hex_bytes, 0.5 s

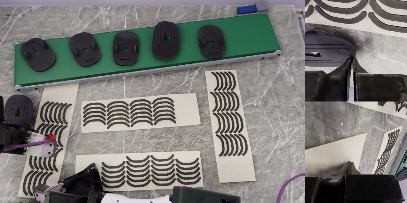R -152 849 161, -33 71 63, -17 -70 70, 0. L -370 830 244, 4 96 29, -10 29 -95, 4. Camera 863, 2 92 39, 100 -2 0

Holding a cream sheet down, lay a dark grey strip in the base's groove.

800800800800800800FFF7EB7F38797D47FD846FFF
